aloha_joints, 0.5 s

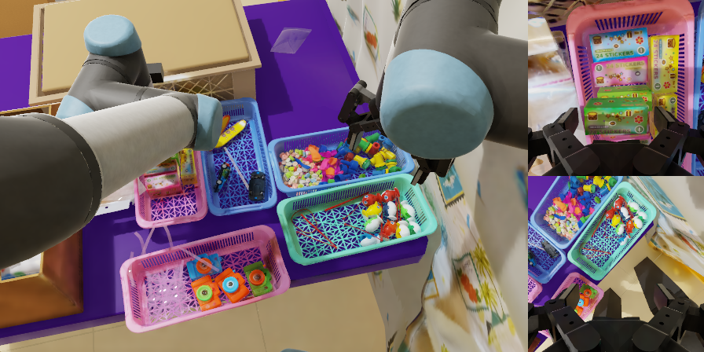R joints -205 -117 117 -89 -89 18, 327 -195 302, 0 2 -100, -67 -74 -1, 85. L joints -197 -69 111 -133 -90 -16, 558 165 58, 1 0 -100, -2 -100 0, 85. Camera -2 -3 806, 54 -5 -84, -10 -99 0
[-3.444, -1.207, 1.944, -2.313, -1.572, -0.284, 1.00, -3.570, -2.042, 2.038, -1.555, -1.553, 0.314, 1.00]

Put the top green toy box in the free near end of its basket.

[-3.445, -1.207, 1.951, -2.317, -1.572, -0.284, 1.00, -3.570, -2.042, 2.038, -1.555, -1.553, 0.314, 1.00]
